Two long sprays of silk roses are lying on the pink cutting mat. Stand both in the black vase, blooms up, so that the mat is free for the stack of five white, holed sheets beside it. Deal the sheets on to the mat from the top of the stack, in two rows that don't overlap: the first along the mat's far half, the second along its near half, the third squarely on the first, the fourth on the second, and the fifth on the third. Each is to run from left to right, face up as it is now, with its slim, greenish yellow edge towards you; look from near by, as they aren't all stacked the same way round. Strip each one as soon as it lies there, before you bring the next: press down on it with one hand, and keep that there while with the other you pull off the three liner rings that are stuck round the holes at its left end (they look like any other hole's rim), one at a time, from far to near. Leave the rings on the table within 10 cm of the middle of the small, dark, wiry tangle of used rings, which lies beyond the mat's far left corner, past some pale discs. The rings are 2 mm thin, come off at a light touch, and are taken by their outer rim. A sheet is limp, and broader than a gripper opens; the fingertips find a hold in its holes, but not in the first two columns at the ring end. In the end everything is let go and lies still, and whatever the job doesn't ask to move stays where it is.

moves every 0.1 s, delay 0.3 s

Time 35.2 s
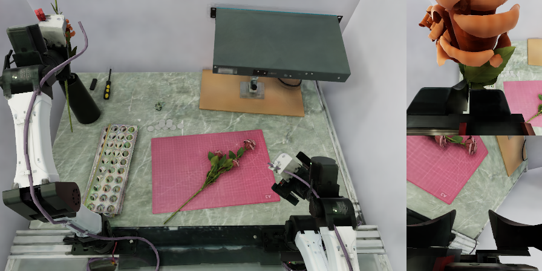C558 R579710340482570570561452563086 L402645401486546588599514508002

L472443529524492498499
L471440535526492498499
L470446534525492499499
L477456524521493499499
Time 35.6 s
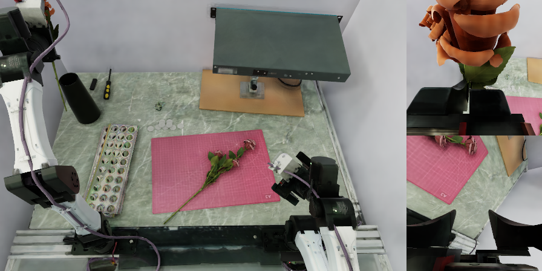C558 R579710340482570570561452563086 L393637409481536591598510517002

L482461520519494500499
L485460516519494500499
L485458516519494501499
L486460512518494501499
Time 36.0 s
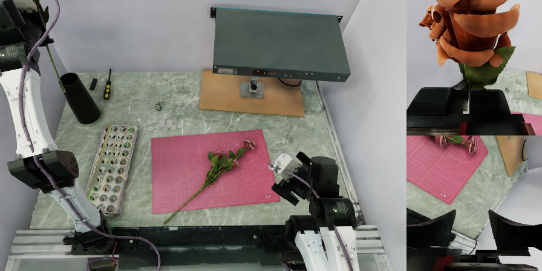C558 R579710340482570570561452563086 L387632420478525594597506522002

L487463510517495501499
L488464507516495501499
L488466507515495501499
L488470508514495501499
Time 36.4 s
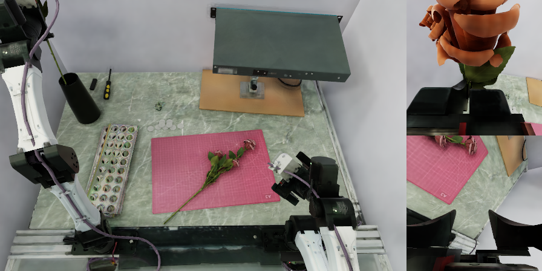C558 R579710340482570570561452563086 L385631425477520595597504523002

L488473507512495501499
L489472506512495501499
L489469505513495501499
L490466502513495501499
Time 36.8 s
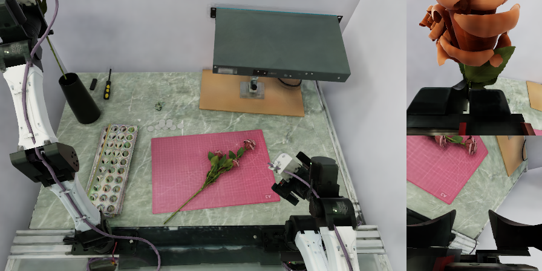C558 R579710340482570570561452563086 L384630428477516596597503523002

L491464499513495501499
L492463498513495501499
L493463497513495501499
L493464497513495501499
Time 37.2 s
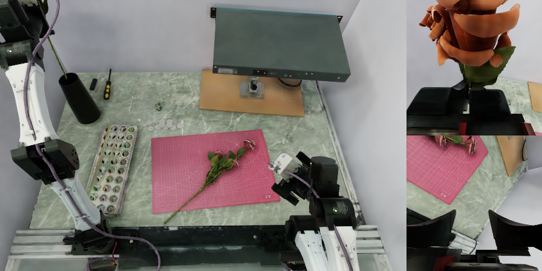C558 R579710340482570570561452563086 L383632430476516596597503523002

L493464497512495501499
L494468497511496501499
L496475497508497501499
L497490499504499500499
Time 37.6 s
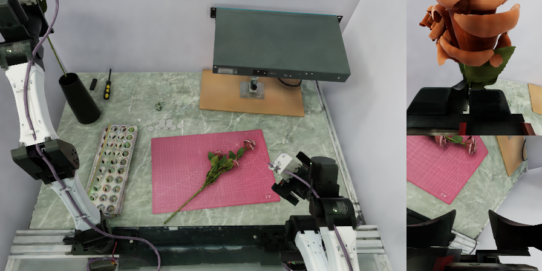C558 R579710340482570570561452563086 L383630430475513596597502525002

L498500499
L499502499
L499503499
L499503499
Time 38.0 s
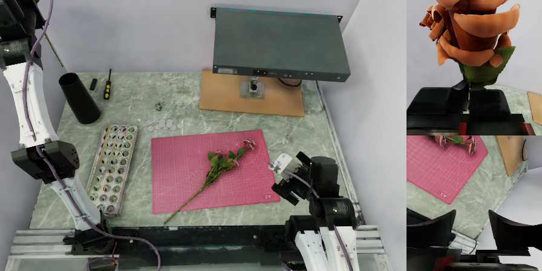C558 R579710340482570570561452563086 L382622430472504596596501528002

L500503499
L500503499
L501503500
L501503500
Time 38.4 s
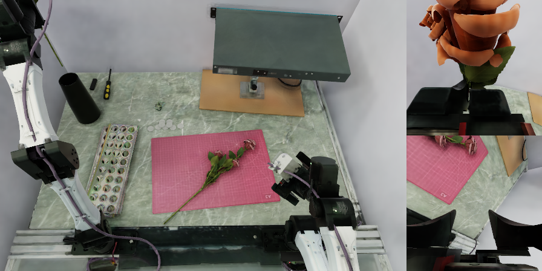C558 R579710340482570570561452563086 L381622430472504596596501528002

L501503500
L501503500
L501503500
L501503500
L501502500
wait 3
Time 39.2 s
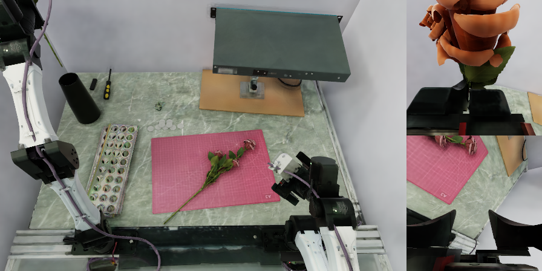C558 R579710340482570570561452563086 L381622430472505596596501528002

hold
L501507500498500499499
L501513499496500498499
L501520499495500498499
L502523497495500498499
L503521496
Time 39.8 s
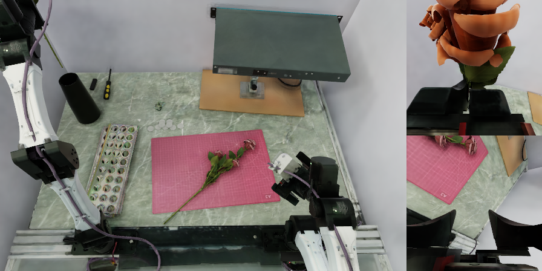C558 R579710340482570570561452563086 L381623430472505596596501528002

L503512493
L503502493506500502499
L503496493509500503499
L503500493510500503499
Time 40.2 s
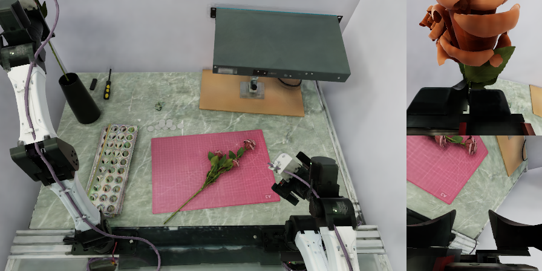C558 R579710340482570570561452563086 L381638431472518594596500528002

L503508493510500503499
L503515492509500503499
L503516492510500503499
L502507493510500503499
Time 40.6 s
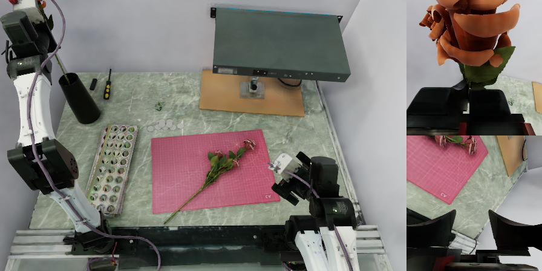C558 R579710340482570570561452563086 L381647429472520594596500528002

L502506492511500503499
L502508492510500503499
L502507492509500503499
L502510492509500503499
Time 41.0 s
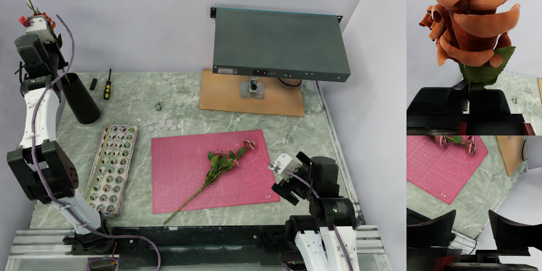C558 R579710340482570570561452563086 L382662426472520594596500528002

L501510493508500503499
L501510492508500502499
L500499495507500502499
L500496496507500502499
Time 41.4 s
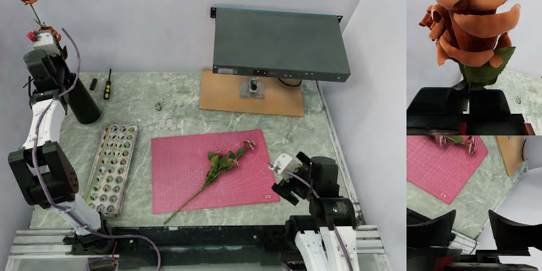C558 R579710340482570570561452563086 L383672424472517594596500528002

L500494496506500502499
L500498496506500502499
L500497496506500502499
L500494498506500502499
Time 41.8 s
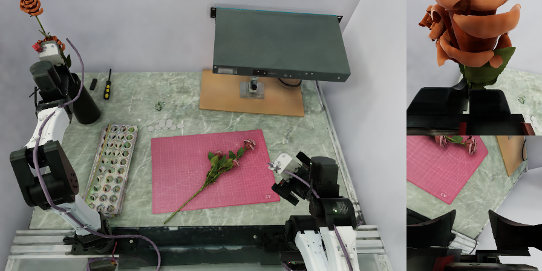C558 R579710340482570570561452563086 L383677423472516595596500528002

L500493498506500502499
L499493499505500502499
L499494499505500501499
L499496499504500501499
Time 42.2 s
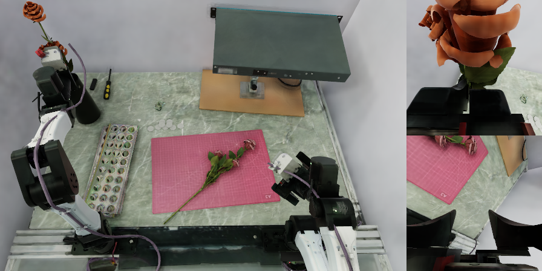C558 R579710340482570570561452563086 L384681422472516595596500528002

L499497499504500501499
L499497499504500501499
L499495500504500501499
L499494500503500501499
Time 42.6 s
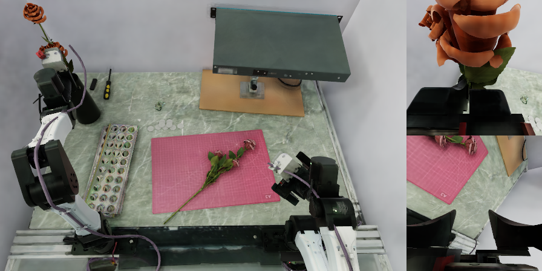C558 R579710340482570570561452563086 L384681422472514595596500528002

L499494500503500501499
L499495500503500501499
L499495500
L499496500
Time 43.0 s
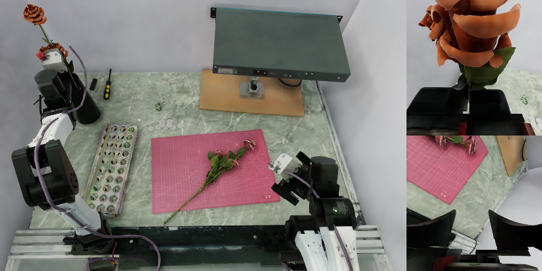C558 R579710340482570570561452563086 L384682422472513595596500528002

L500497500
hold
hold
hold
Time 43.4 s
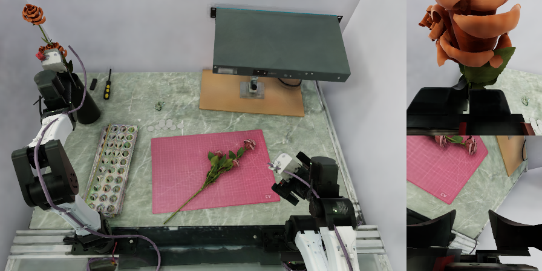C558 R579710340482570570561452563086 L383681422472511595596500528002

hold
L501500499500500500514
L501500499500500500509
L501500499500500500507
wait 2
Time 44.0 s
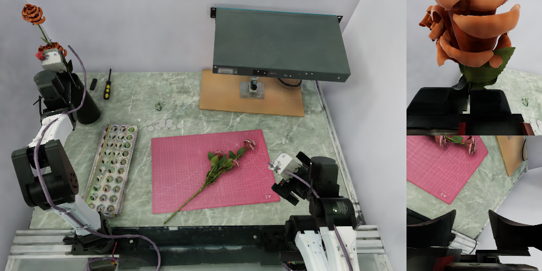C558 R579710340482570570561452563086 L383681422472511595596500528012

hold
hold
L500499500500500500509
L500499500500500500509
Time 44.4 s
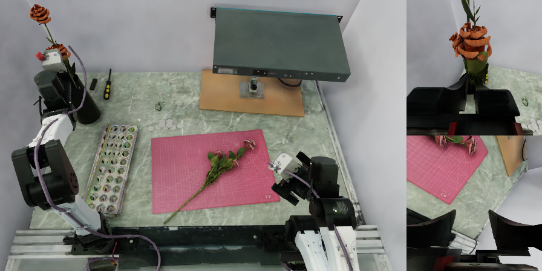C558 R579710340482570570561452563086 L383681422472511595596500528011

L500500500500500500507
hold
hold
hold
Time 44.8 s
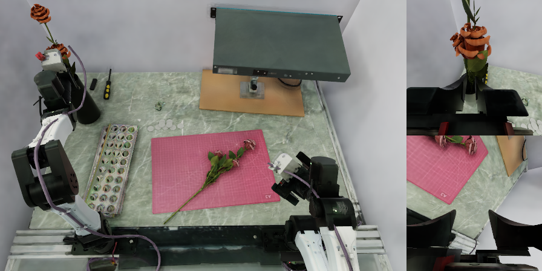C558 R579710340482570570561452563086 L383680422472511595596500528019

L500500500500500500524
L500500500500500500524
L500500500500500500517
hold
hold
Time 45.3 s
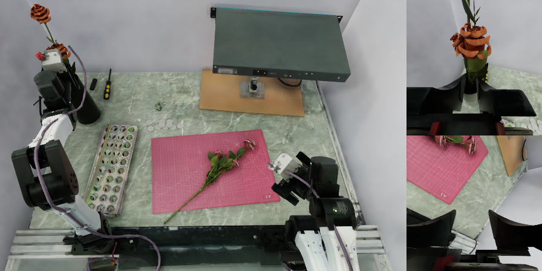C558 R579710340482570570561452563086 L383680422472511595596500528034

hold
hold
L500500500500500500507
L500500500500500500507
L500500500500500500505
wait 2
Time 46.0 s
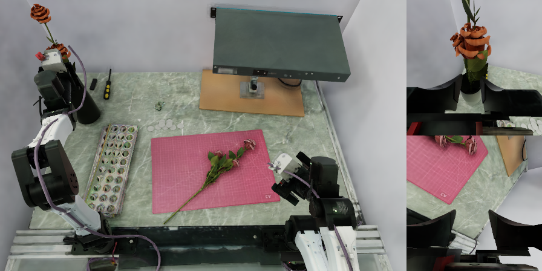C558 R579710340482570570561452563086 L383680422472511595596500528047

hold
L504497486
L508495472
L509494469
L510490466
L509493465
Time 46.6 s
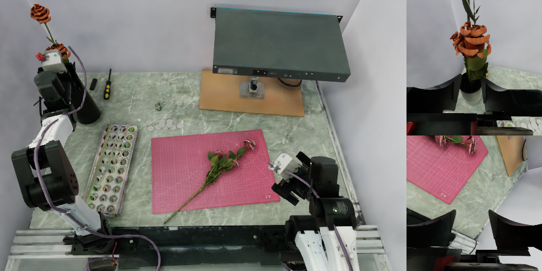C558 R579710340482570570561452563086 L384681420472511595596500528049

L508504469496500499500
L514509469493501499500
L519513470490503500500
L519519475489503500500
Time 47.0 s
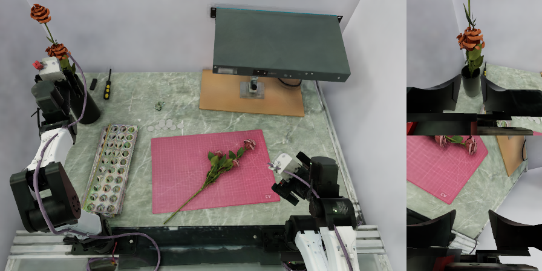C558 R579710340482570570561452563086 L389674407472507596596500528049

L525523478485505501500
L534527482482507502500
L538533483480508503500
L539535481478508504500
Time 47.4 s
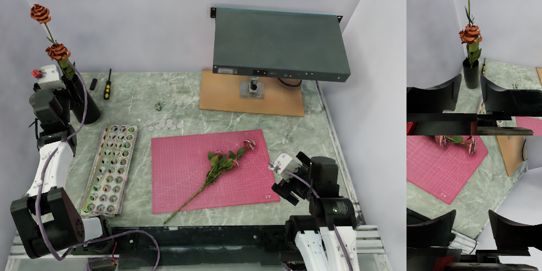C558 R579710340482570570561452563086 L392673399473509596596501527049

L536536479477507505500
L534536479476506505500
L535534478476506506500
L534530477477506506500
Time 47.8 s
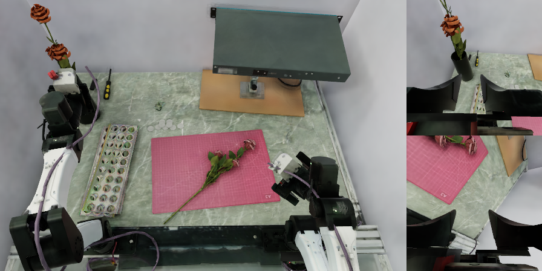C558 R579710340482570570561452563086 L405675395483519597598506516049

L533523478479505507500
L532517478481505507500
L532514479482505507500
L531514479482505507500
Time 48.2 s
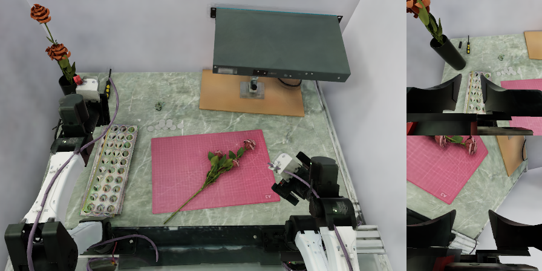C558 R579710340482570570561452563086 L420685388492540591599512503049

L531515478481505507500
L532517478481505508500
L531519479480504507500
L531522479479504507500
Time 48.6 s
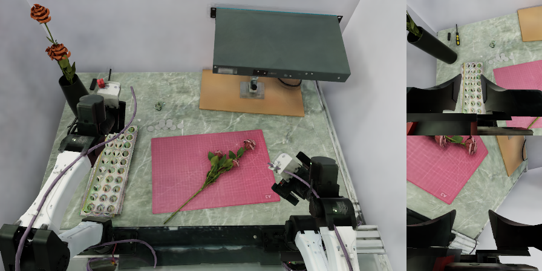C558 R579710340482570570561452563086 L431688382498551586598517492049

L531522478479503507500
L530520479480503507500
L531521478481503508500
L531521478481503508500
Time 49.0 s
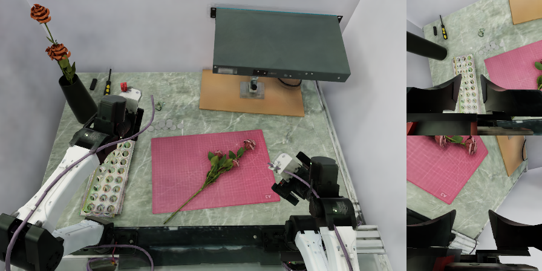C558 R579710340482570570561452563086 L444692377504563578596519480049

L530522478481503508500
L530522478481503508500
L530522478482503508500
L531523477482504509500
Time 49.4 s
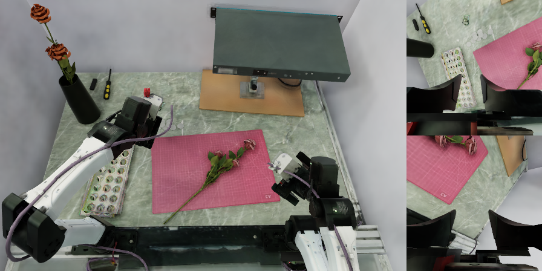C558 R579710340482570570561452563086 L458697370508576564592519466049

L532523477482505509494
L532523477482505509494
L532524477482505508495
L521518482486503507500
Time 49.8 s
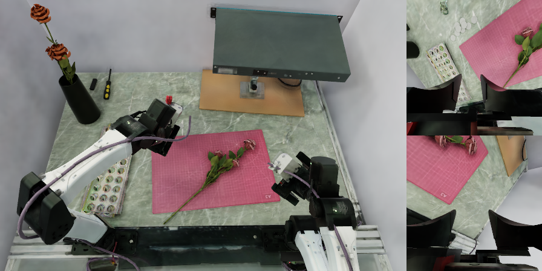C558 R579710340482570570561452563086 L468702365508584553589518458048

L521518481485503507500
L524518479484504507500
L533520477482506507500
L524518479485505507500
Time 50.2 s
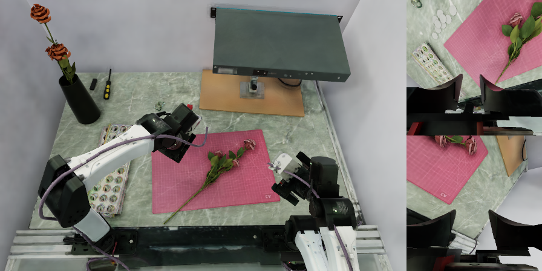C558 R579710340482570570561452563086 L479708360507591541585516449044

L522519478484505508494
L522519477484505508494
L529520476483506508500
L521519478485505508500
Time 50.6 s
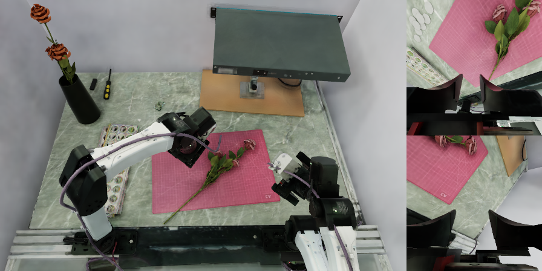C558 R579710340482570570561452563086 L489713356507595530581512442043

L516519477485504508500
L512515479486503508500
L515513481487504508500
L513514481488504508500
